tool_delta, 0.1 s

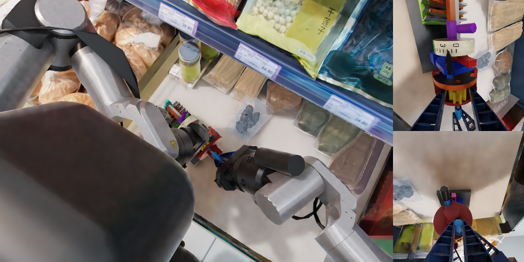R 58 754 187, -37 84 38, -72 -1 -69, 11. L 15 752 227, 36 86 35, 62 -50 60, 38. Camera 886, 0 94 33, 100 0 0

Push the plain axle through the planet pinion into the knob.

R496500502500500500489 L500500500500500500504
